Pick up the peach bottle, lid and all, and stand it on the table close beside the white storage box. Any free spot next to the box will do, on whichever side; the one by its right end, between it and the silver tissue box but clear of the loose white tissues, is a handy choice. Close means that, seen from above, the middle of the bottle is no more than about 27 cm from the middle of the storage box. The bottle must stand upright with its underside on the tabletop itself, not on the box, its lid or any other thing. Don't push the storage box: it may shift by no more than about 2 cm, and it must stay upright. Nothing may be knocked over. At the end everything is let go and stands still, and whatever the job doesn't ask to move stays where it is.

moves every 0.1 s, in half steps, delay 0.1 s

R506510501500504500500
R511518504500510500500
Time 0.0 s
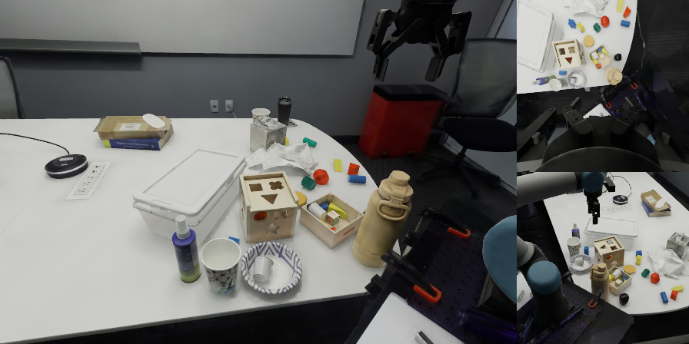C534 R565532367502600497600499508085

R528546507502516500500
R542570511502522500500
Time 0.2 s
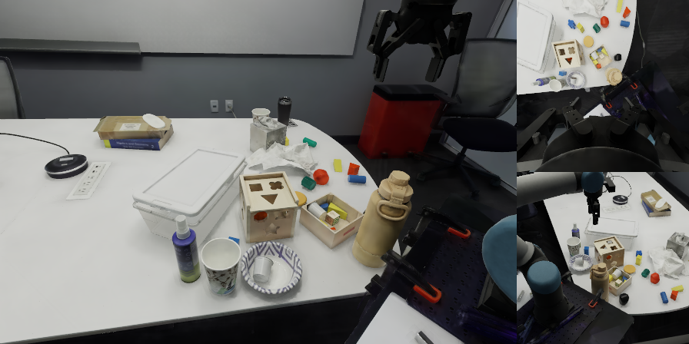C534 R565532367502600497600499507085

R560608516502528500500
R574636518502532502500
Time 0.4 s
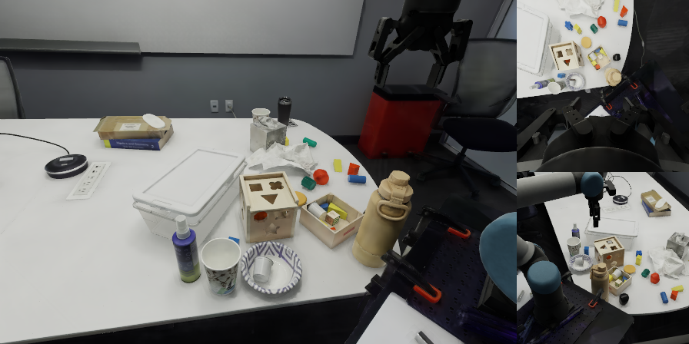C534 R567536368501600497600499503085

R578658519502534502500
R578674519502536502500
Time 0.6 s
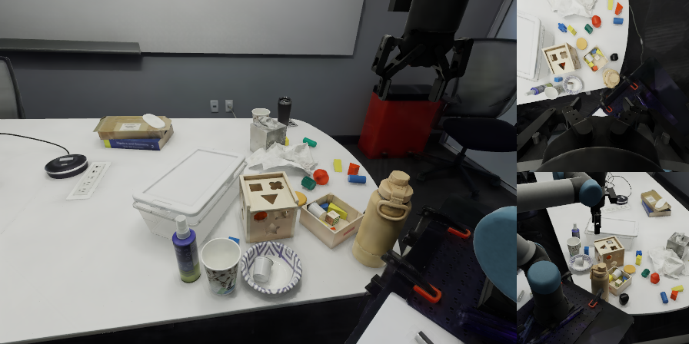C534 R571543369501600498600499496085

R567670515502536502500
R557664511502536500500
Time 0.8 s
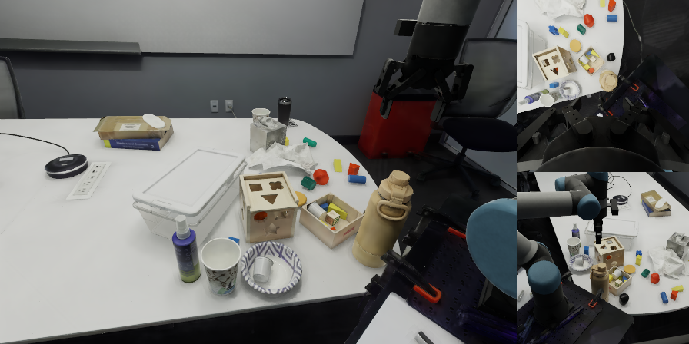C534 R576553371501600499599499489085

R541644505500534500500
R529626501500534500500
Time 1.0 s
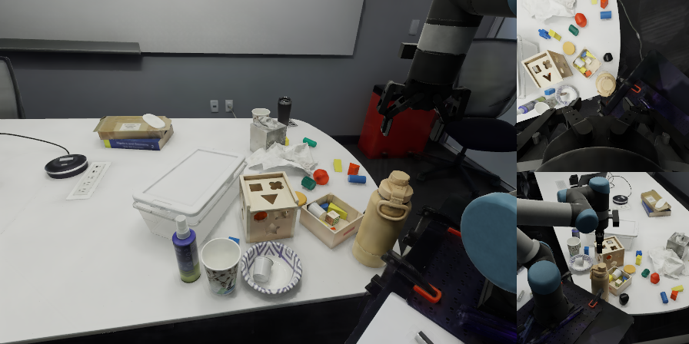C534 R579563372500600500598500482085

R520598499500530500500
R511576496500528500500
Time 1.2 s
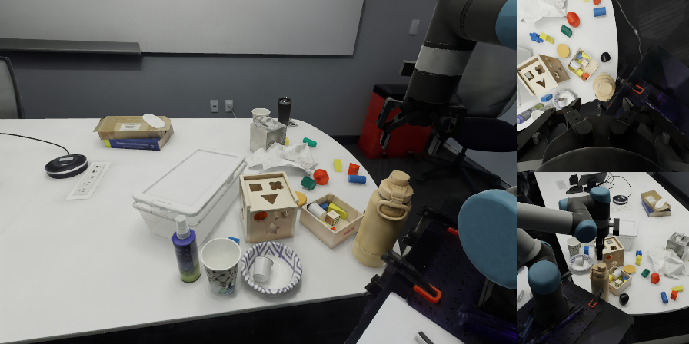C534 R581570372500600500597500475085

R507552495500520500500
R503534495500512500500
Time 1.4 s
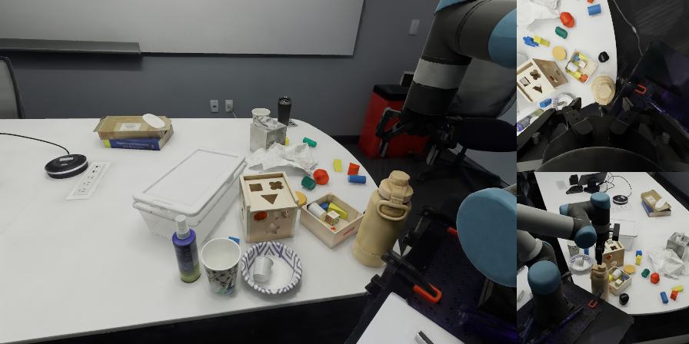C534 R582575373500600500595500469085

R503520493498508500500
R501512494
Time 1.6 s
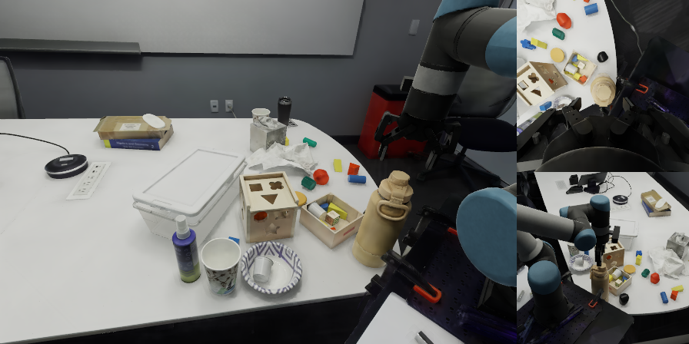C534 R582577373500600501594500466085

R501510494
R501508494
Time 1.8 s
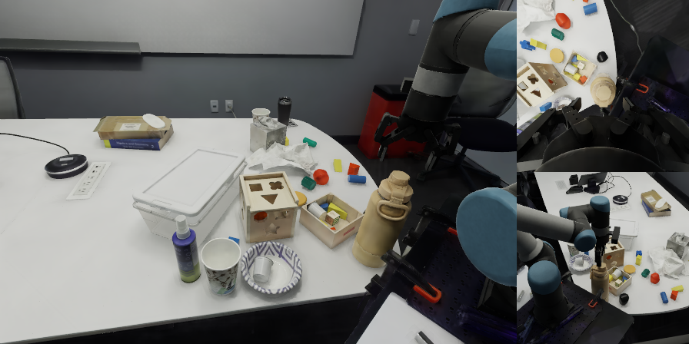C534 R582577373500600501594500466085

R501506496
R501504496
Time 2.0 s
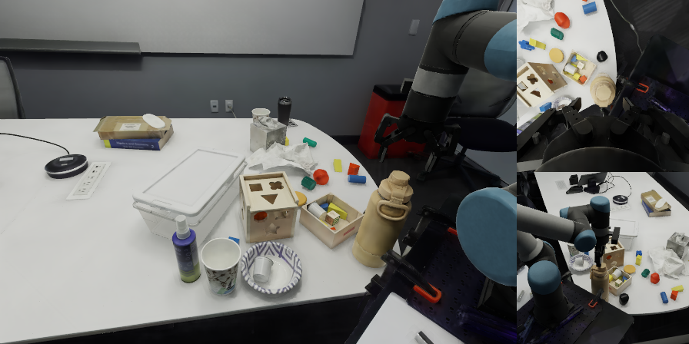C534 R582578372500600500594500465085

hold
hold
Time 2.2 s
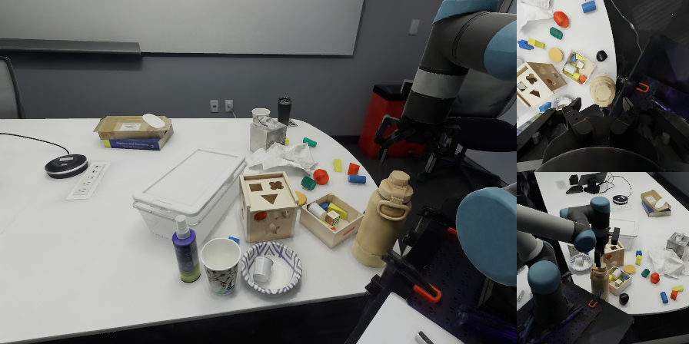C534 R582578372500600500594500465085

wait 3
R502512498502498500500
R501526496
R503550495502494500500
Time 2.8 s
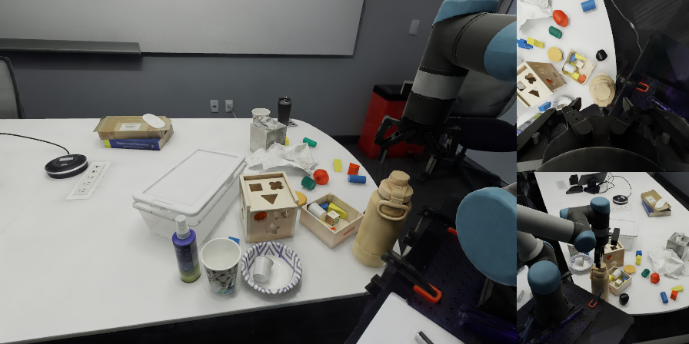C534 R582579372500600499594500465085

R503570495502494500500
R502580498
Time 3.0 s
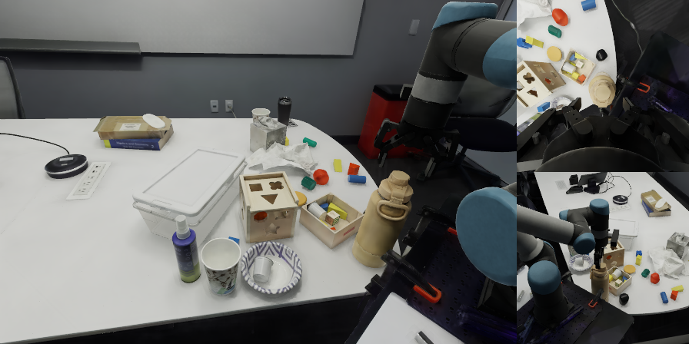C534 R583581371500600500594500466085

R502584498
R502578500
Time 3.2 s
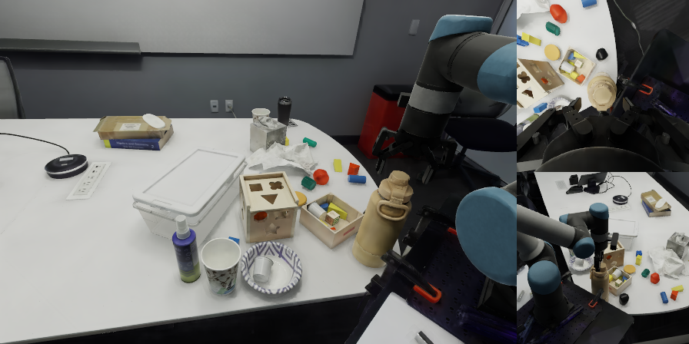C534 R583586371500600500594500467085

R502568500
R502554500
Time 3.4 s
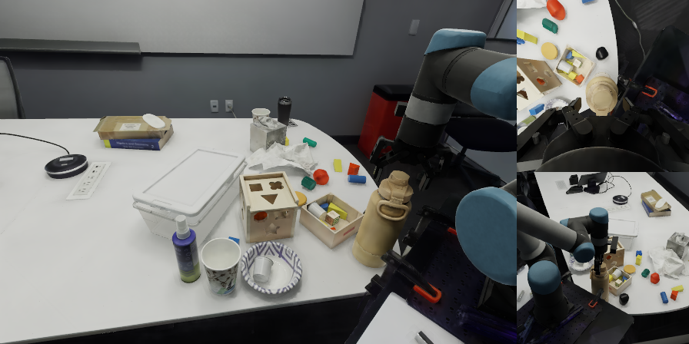C534 R583591371500600500595500467085

R500540500
R500522500
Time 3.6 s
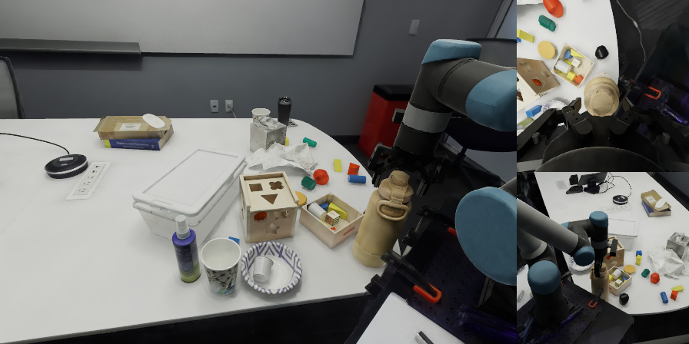C534 R583594371500600500595500468085

R500508500
R500500502500500500460
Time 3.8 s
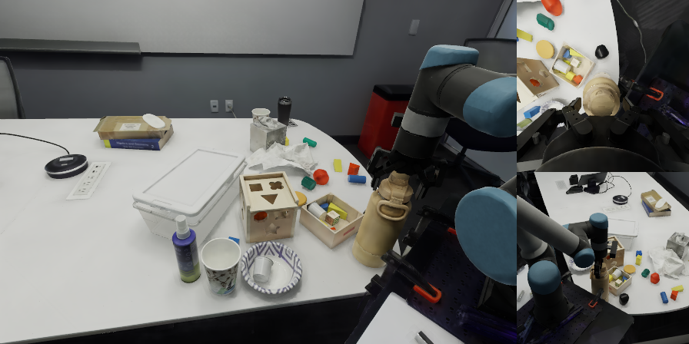C534 R583596371500600500595500468085

R500496502500500500460
R500496502500498500460
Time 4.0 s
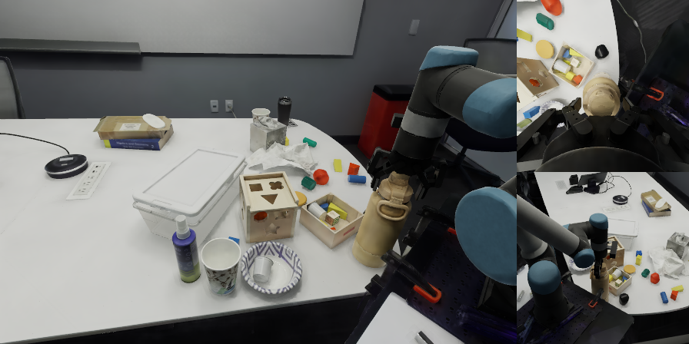C534 R583596371500600500595500468085

R500494502
R501494504502500500460
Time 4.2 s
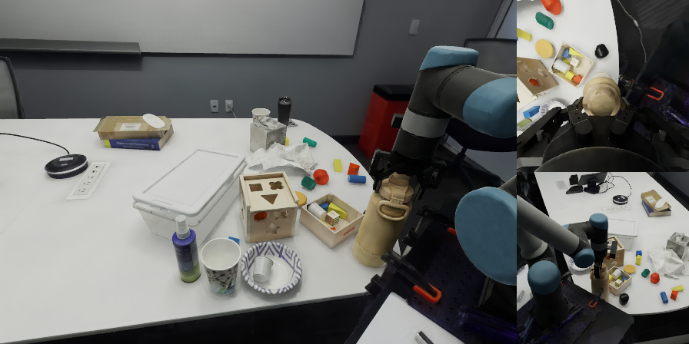C534 R583596371500600500595500468071

R500490502500500500460
R501484504502500500460
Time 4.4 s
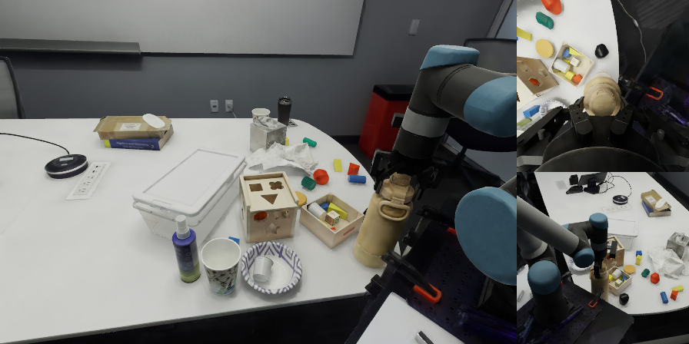C534 R583596370500600500595500468069

R499478504502500500460
R499460504
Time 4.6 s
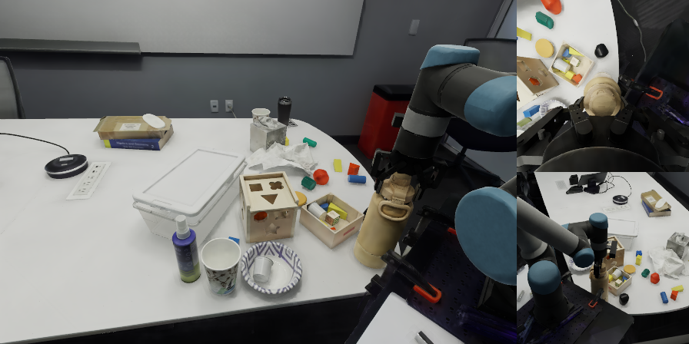C534 R583595370500600499595500468069

R499446506
R499438506
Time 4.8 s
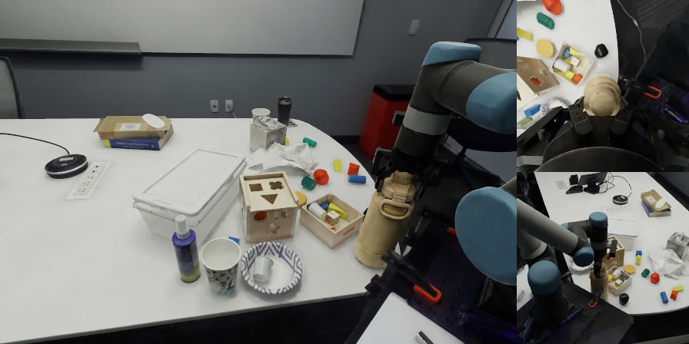C534 R583594370500600499595500468069

R499436506
R499450506
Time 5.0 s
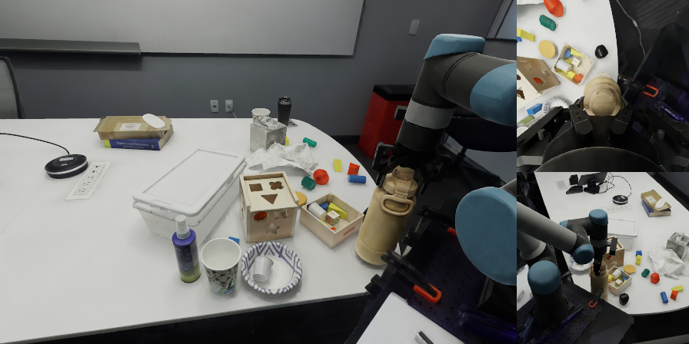C534 R583591370500600499595500468069

R499464506
R499476506
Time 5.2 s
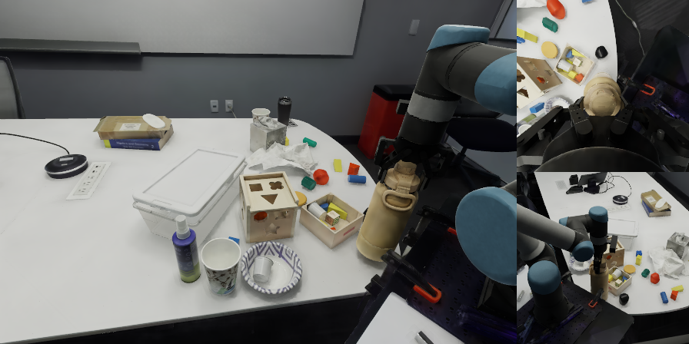C534 R583587370500600499595500468069

R499484506
R499490506
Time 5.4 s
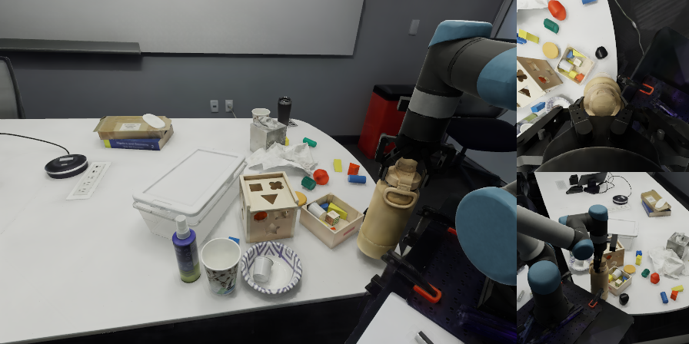C534 R583586370500600500595500468069

R499496504
hold
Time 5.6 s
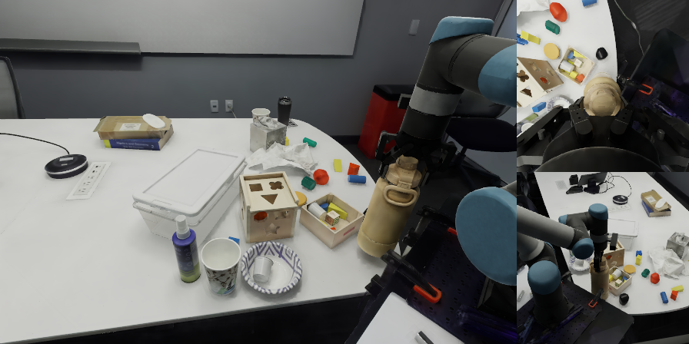C534 R583585370500600500595500468069

hold
hold
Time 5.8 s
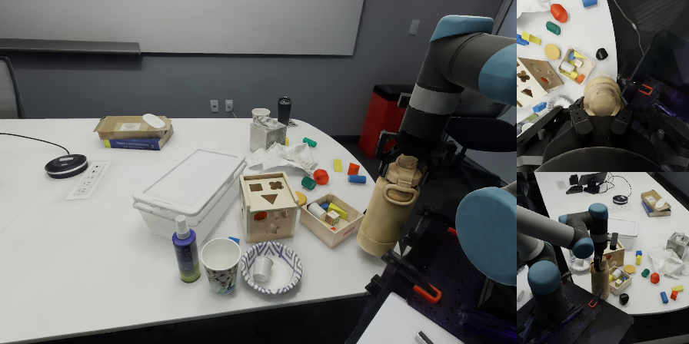C534 R583585371500600500595500468069

hold
hold
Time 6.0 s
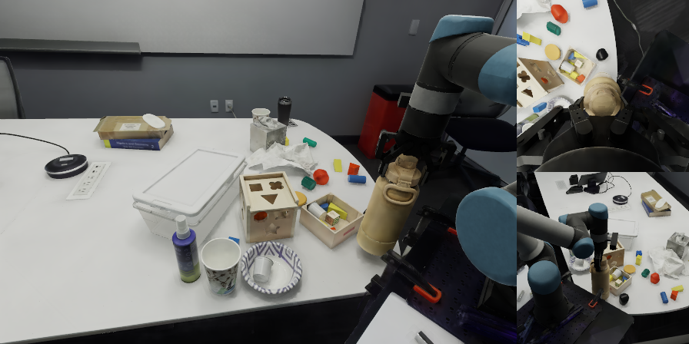C534 R583585371500600501595500468069

hold
R502504498
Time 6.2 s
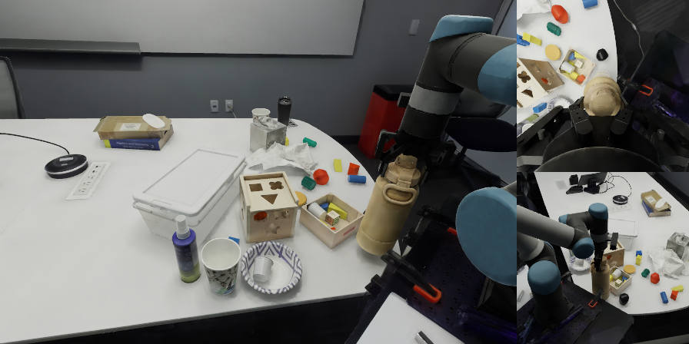C534 R583585371500600501595500468069

R502502498
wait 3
R500486498
R500472498
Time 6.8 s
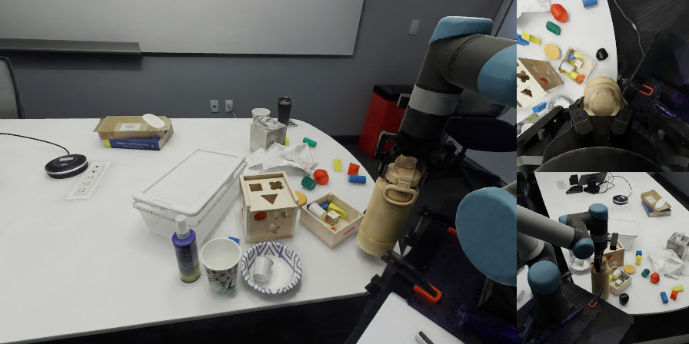C534 R583585371500600500595500468069

R494436499
R488404502
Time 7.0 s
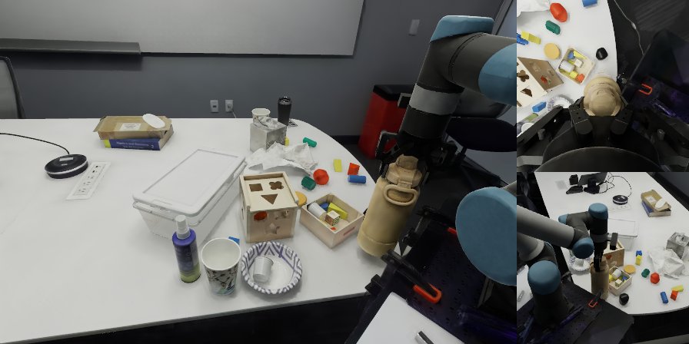C534 R583584370500600500595500468069

R468362501
R449330499
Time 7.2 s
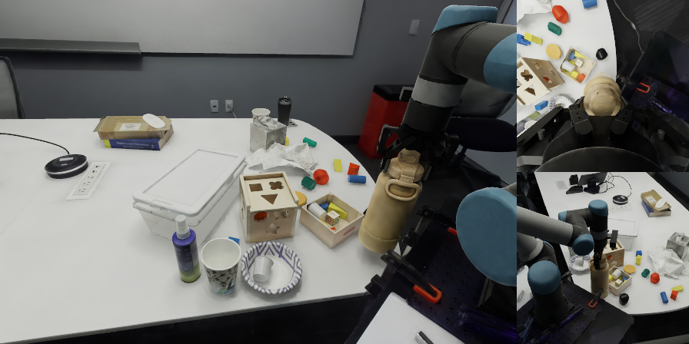C534 R582579370500600500595500468069

R416316496
R389312491
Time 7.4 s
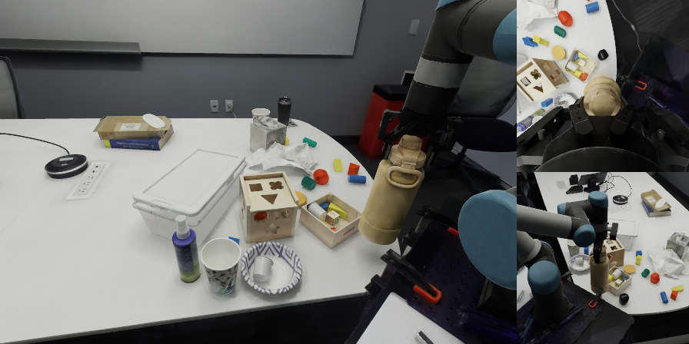C534 R580570370500600500595500468069

R356326488
R333342484
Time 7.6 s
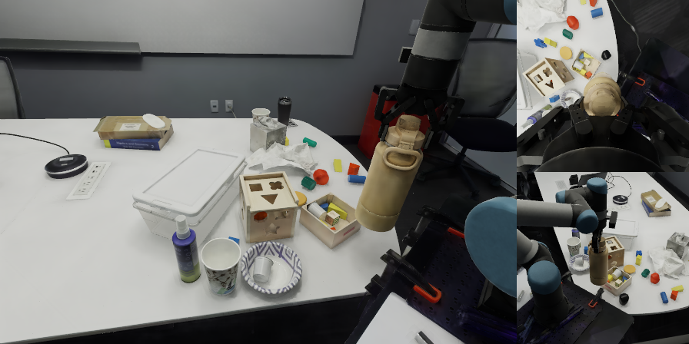C534 R574559370500600500595500468069

R310368482
R294390481
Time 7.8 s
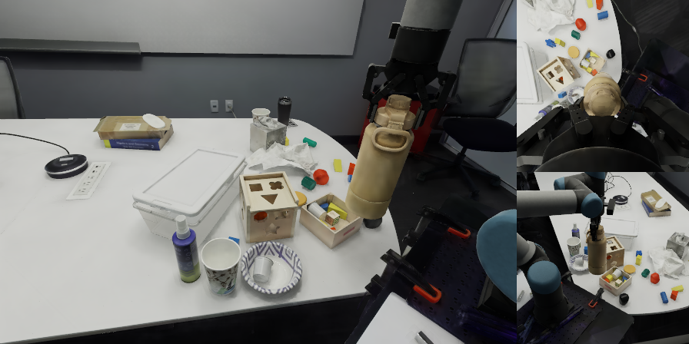C534 R565550369500600500595500468069

R281414479
R273432478
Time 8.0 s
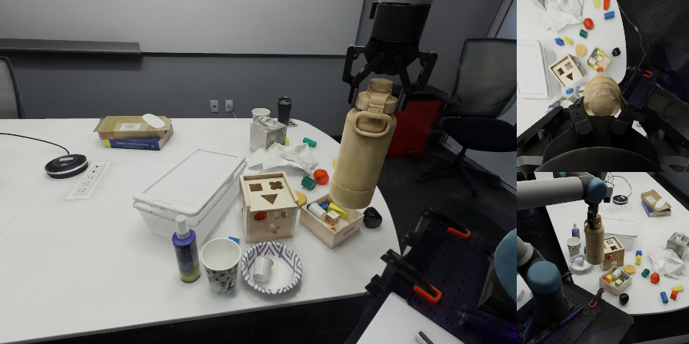C534 R553543368500600500595500468069

R267450477
R262462476
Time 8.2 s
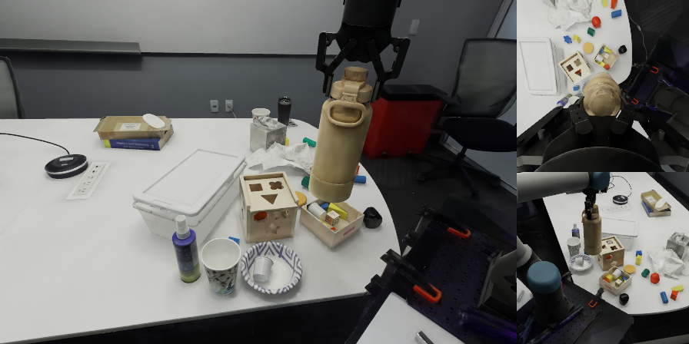C534 R540539367500600500595500468069

R261474476
R261484476
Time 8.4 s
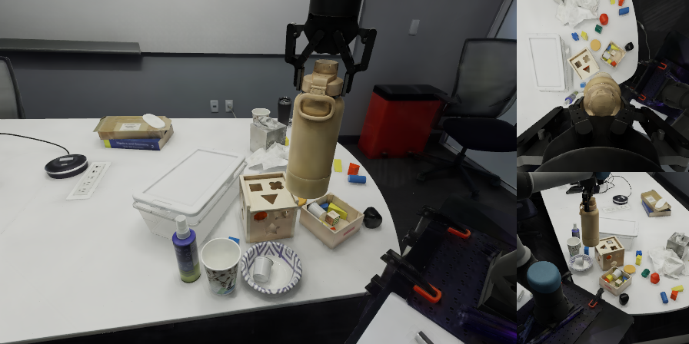C534 R526537366500600500595500468069

R261490476
R260494474
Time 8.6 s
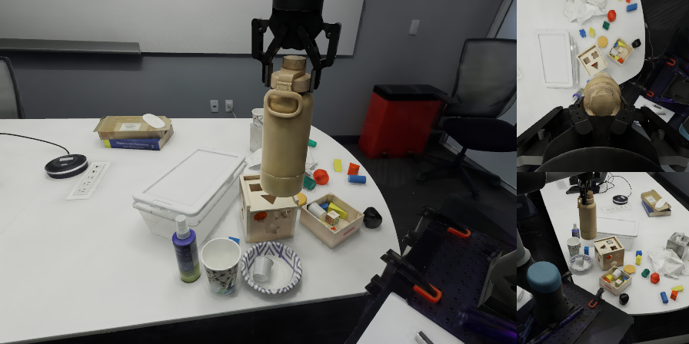C534 R512536365501600500595499468069

R260496474
R260496474
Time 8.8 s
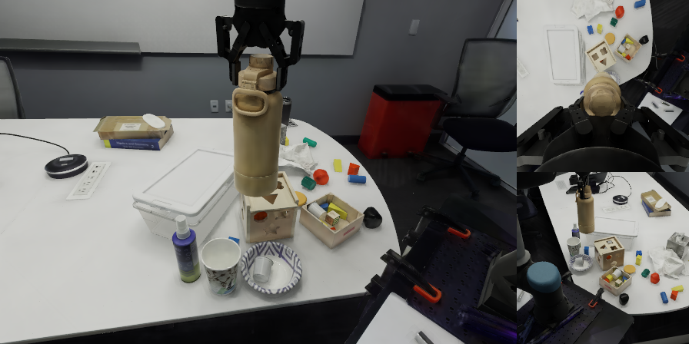C534 R498535364501600500595500468069

R260498474
R260500474
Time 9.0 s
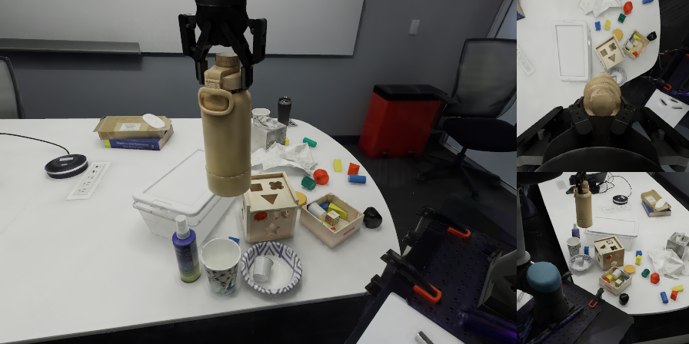C534 R484535363501600500595500468069

R264512473
R268524475
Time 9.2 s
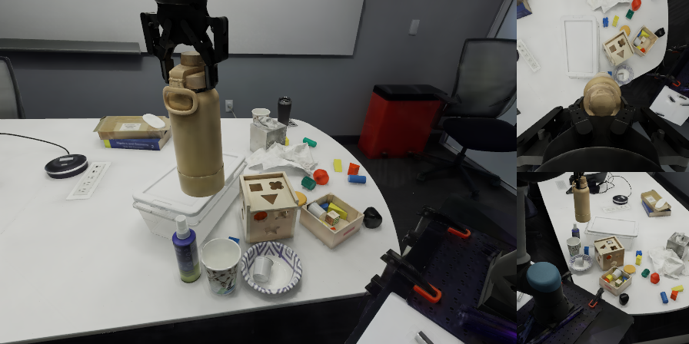C534 R470535361501600500595500468069

R291550475
R311574478
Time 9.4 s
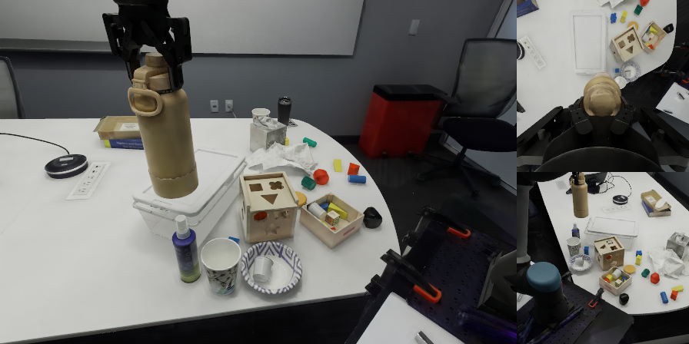C534 R456536360501600500595500468069

R353610481
R388638485
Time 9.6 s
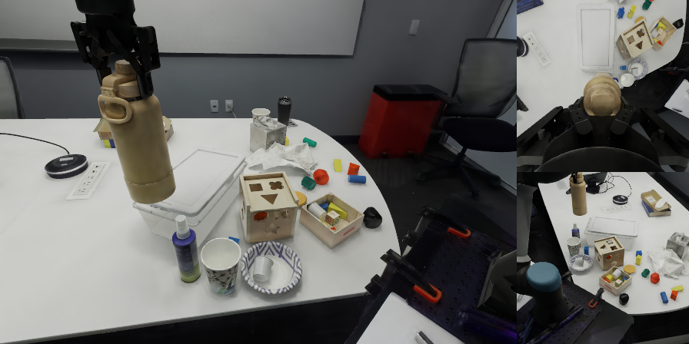C534 R444540359501600500595500468069

R427670488
R456694491
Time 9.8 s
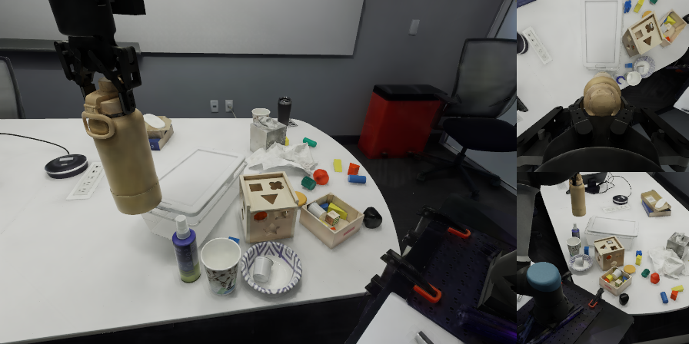C534 R437548358501600500595499468069

R475702494
R487704494
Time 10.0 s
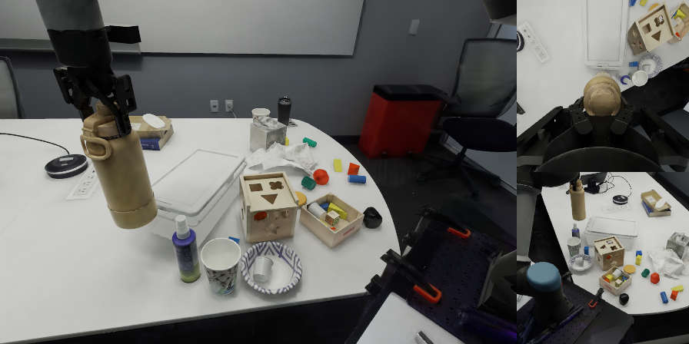C534 R434559358500600500595500468069

R495684495
R497664494
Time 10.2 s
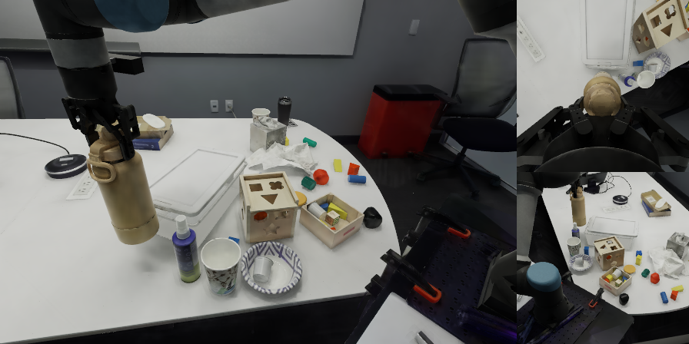C534 R433571358500600500595500468069

R499630494
R499602494
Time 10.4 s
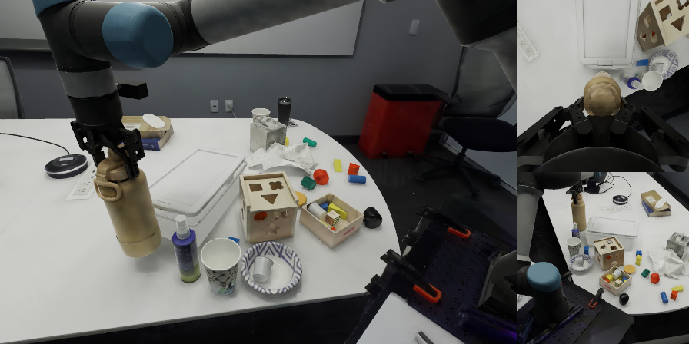C534 R433582358500600500595500468069

R499574494
R497554494
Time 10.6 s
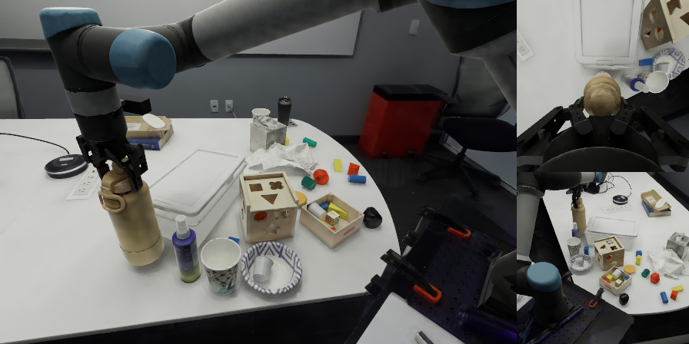C534 R433588358500600500595500468069

R497540494
R497532494
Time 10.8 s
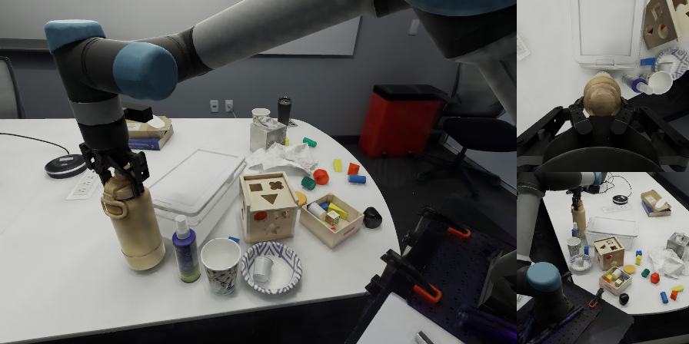C534 R433592358500600500595500468069

R497522496
R497516496
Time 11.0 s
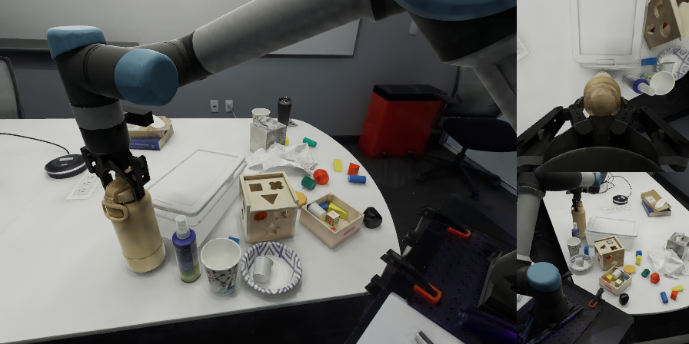C534 R433593358500600500595500468069

R497510496
R497506496
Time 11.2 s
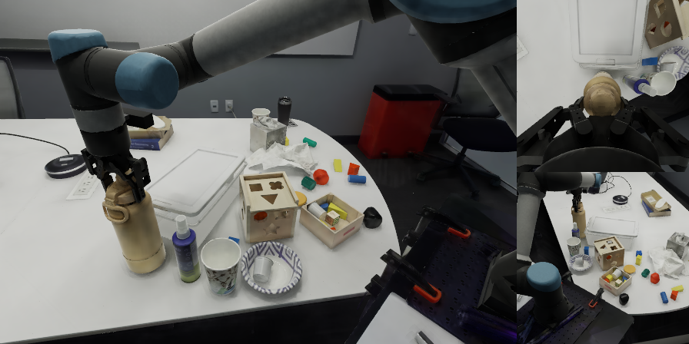C534 R433594358500600500595500468069

R497504496
R499502496
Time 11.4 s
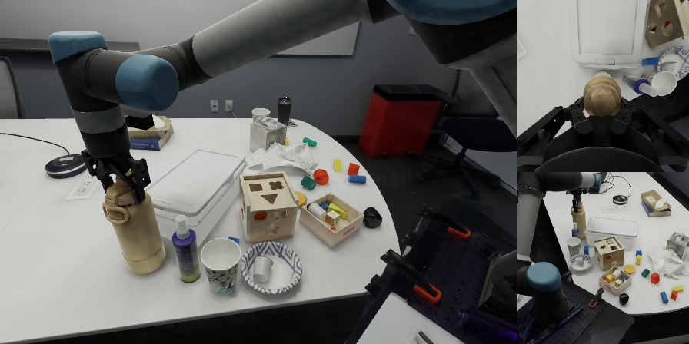C534 R433595358500600500595500468069

hold
hold
